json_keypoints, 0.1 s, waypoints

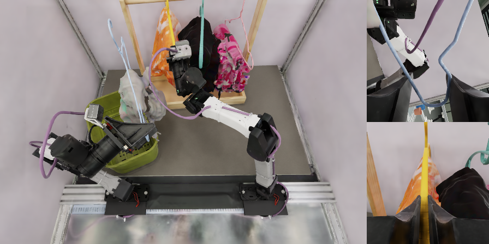R 448 63 449, 92 18 35, 19 -98 0, 10. L 81 118 499, 69 -71 14, -30 -10 95, 51. Camera -175 11 973, 49 3 -87, 0 -100 -4
{"right": {"points": [337.2, 41.6, 407.3, 445.0, 77.4, 448.7, 450.6, 48.4, 448.7]}, "left": {"points": [-1.8, 203.6, 481.9, 69.9, 114.6, 532.8, 91.3, 121.6, 465.4]}}

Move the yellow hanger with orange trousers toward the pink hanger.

{"right": {"points": [323.1, 44.6, 433.1, 430.2, 73.8, 479.8, 433.9, 54.1, 479.4]}, "left": {"points": [-1.7, 203.5, 481.5, 75.8, 116.4, 513.6, 85.1, 119.4, 484.5]}}
